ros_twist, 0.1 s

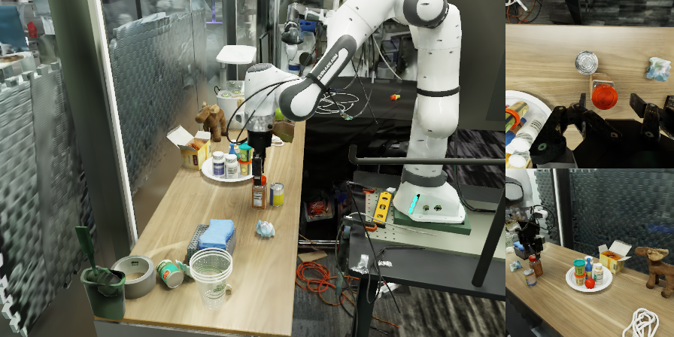R 488 204 109, -2 2 -100, -14 99 2, 71. Camera 201 1320 769, 23 -85 -48, -96 -27 0

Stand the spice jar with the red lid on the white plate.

twist: {linear: {x: 0.000, y: -0.004, z: -0.010}, angular: {x: 0.00, y: 0.00, z: 0.00}}
gripper: {position: 0.071}
